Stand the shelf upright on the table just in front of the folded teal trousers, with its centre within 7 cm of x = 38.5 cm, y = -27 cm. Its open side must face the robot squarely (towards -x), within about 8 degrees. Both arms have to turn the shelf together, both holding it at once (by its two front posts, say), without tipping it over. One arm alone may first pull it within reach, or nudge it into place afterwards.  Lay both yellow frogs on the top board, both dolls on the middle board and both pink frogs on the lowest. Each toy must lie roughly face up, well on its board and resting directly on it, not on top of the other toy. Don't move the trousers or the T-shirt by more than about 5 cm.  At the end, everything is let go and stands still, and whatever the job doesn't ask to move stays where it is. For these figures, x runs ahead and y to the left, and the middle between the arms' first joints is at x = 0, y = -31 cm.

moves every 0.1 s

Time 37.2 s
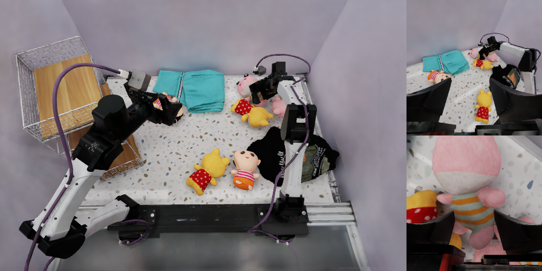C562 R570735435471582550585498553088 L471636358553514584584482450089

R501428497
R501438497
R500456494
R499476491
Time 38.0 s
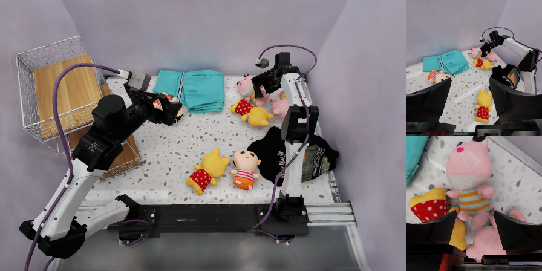C562 R571724434471583548585499553088 L471636358553514584584482450089

R499478502504500501500
R499481503504500501500
R499490502
R499498501
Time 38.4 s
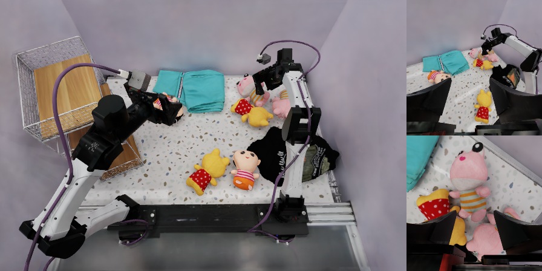C562 R571717435471581552585497553088 L471636358553514584584482450089

R499505501
R499506501
R499506501
R499506501
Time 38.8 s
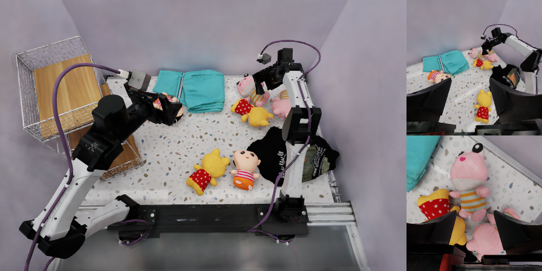C562 R571717435471580552585497553088 L471636358553514584584482450089

R499506501
R499506501
R500506501
R500506501
R500505501
R500505501
R500505501
R500505500
R500505500
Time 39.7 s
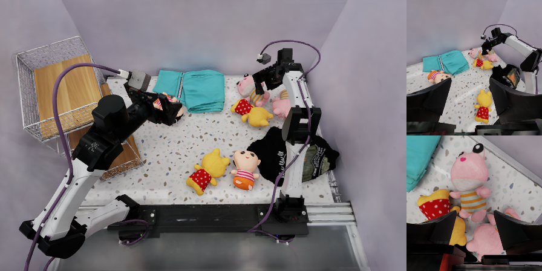C562 R571718435470580552585497553088 L471636358553514584584482450089

R500504500
R500503500
hold
hold
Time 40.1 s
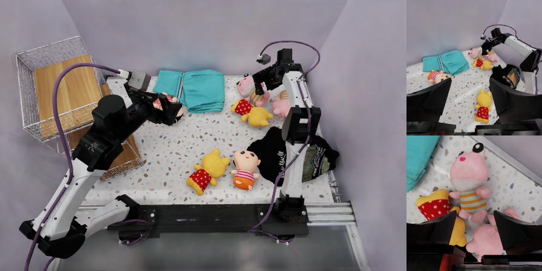C562 R571718435470580552585498553088 L471636358553514584584482450089

hold
L504513495498502501500
L508527491496504501500
L509532490495504501500
L512536487494505501500
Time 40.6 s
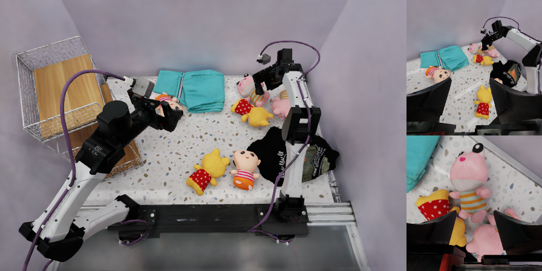C562 R571718435470580552585497553088 L472644355554518582584482449089

L514534487495506500500
L515539485494506500500
L511528489495505499500
L511527488496505499500
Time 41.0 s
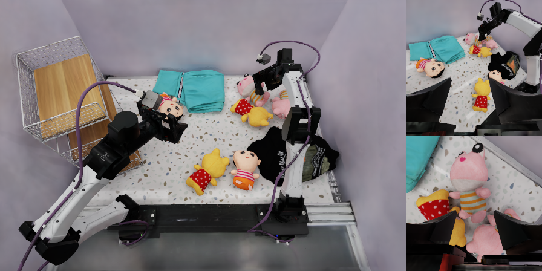C562 R571718435470580552585497553088 L475655352558525578582480446089

L511528487496505499500
L514537483495507499500
L512529486495506499500
L511528487495505499500
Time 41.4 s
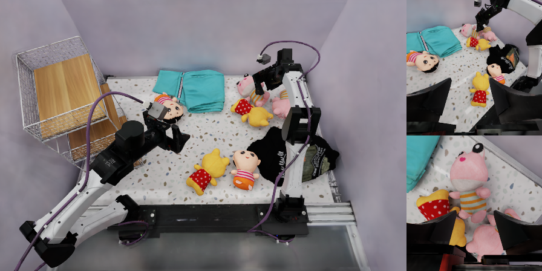C562 R571718435470580552585498553088 L477667347561530574579478444089

L512529486496506499500
L514538482495507500500
L511530485495506500500
L511528486495506500500
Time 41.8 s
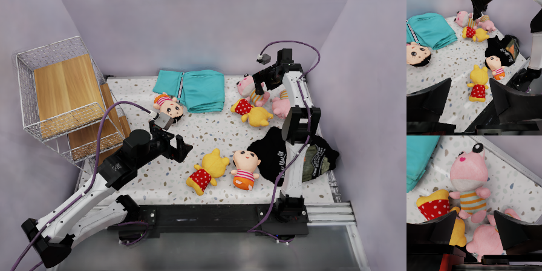C562 R571718435470580552585498553088 L479677343563534569577476441089

L511529486495506500500
L512538481494507500500
L510531484495506500500
L510530484495506500500
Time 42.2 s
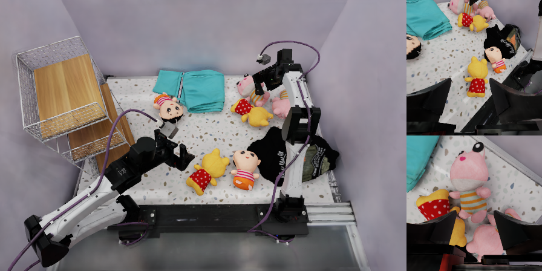C562 R571719435470580551585498553088 L481689339566540564575474439089

L510529484495506499500
L511537481493507500500
L509530483494506500500
L509529483493505499500
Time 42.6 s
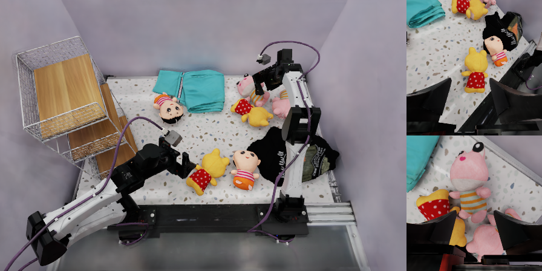C562 R571719435470580551585498553088 L482699334568545558573472437089

L509530483493505499500
L509536481492506500500
L508531483493505500500
L509525486494505499500
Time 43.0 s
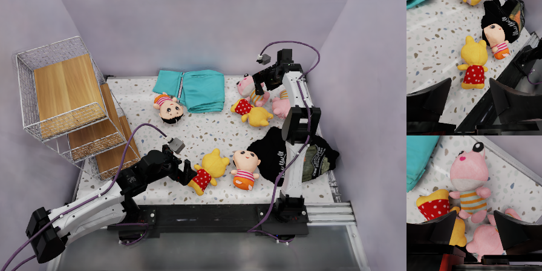C562 R571719435470580551585498553088 L483709330569550553571469436089

L509520488495504498500
L509520489495504499500
L508518490495503499500
L508514491496503499500
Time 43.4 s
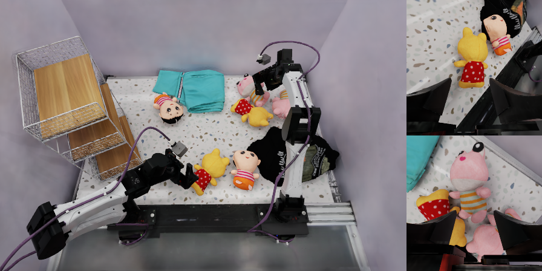C562 R571719435470580551585498553088 L485715327570552549570466437089

L506512492497502499500
L506510492497503499500
L505511493497502499500
L505512493497502499500
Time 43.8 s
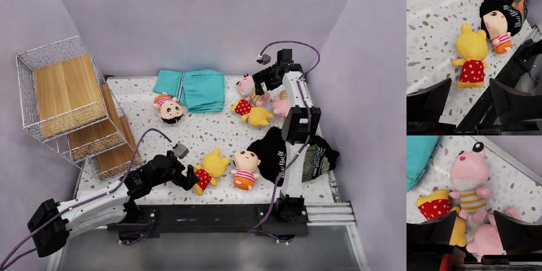C562 R571719435470580551585498553088 L485717327570553548569465437089

L504512492497502500500
L504509493498503500500
L504505495
L503504496
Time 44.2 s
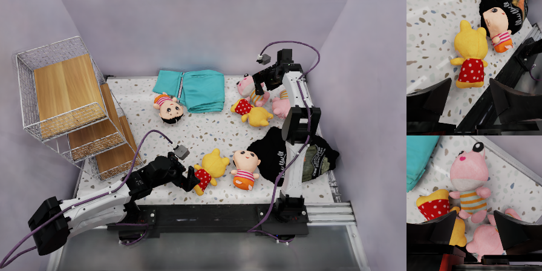C562 R571719435470580551585498553088 L486720326571553547569464437089

L502504496
L502504495
L501505495
L501504496
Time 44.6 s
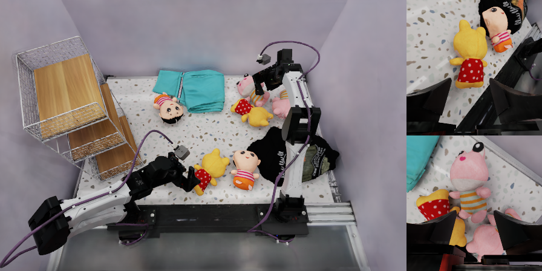C562 R571719435470580551585498553088 L486720325571553546568464436089

L501503497
L501501498
hold
hold
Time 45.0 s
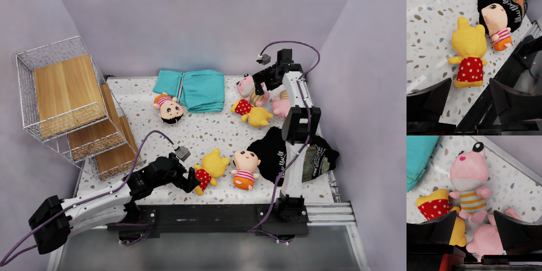C562 R571719435470580551585498553088 L487721325572554545567464436089

hold
hold
L506508501501499500500
L512516501502499501500
L516524503503499502500
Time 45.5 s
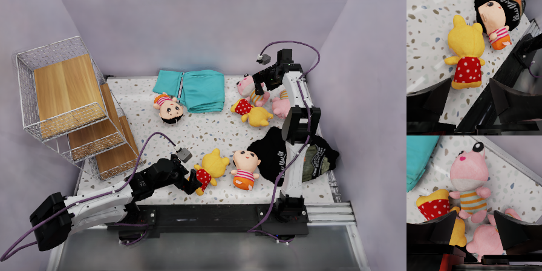C562 R571719435470580551585498553088 L489723323573554542566464434089

L517524508503497501500
L513512511504496499500
L514503513506496496500
L515498513506496494500
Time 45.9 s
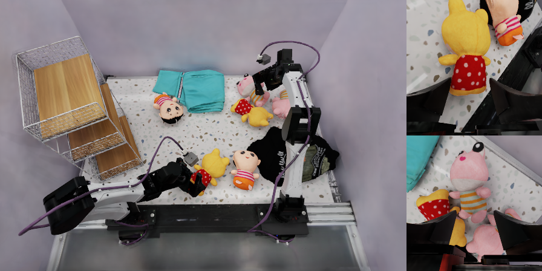C562 R571719435470580551585498553088 L492732323571557542567466434089

L513503511504497496500
L510506509503497498500
L509503509503497498500
L509501508503497497500
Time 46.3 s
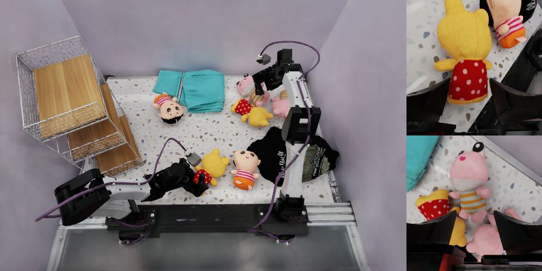C562 R571719435470580551585498553088 L495735324571556543567466434089

L507501508503497498500
L506501508503497498500
L505502507502497499500
L504502507502497499500
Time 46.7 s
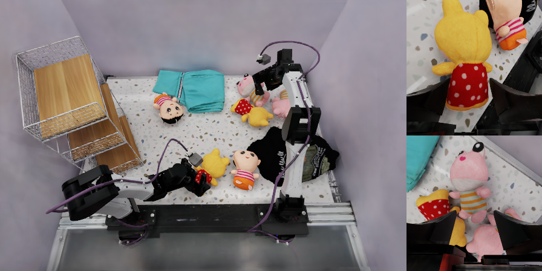C562 R571719435470580551585498553088 L497736325571555544567466434089

L503501506502497499500
L502500506502497499460
L500500505501498500460
L499500504501498500460
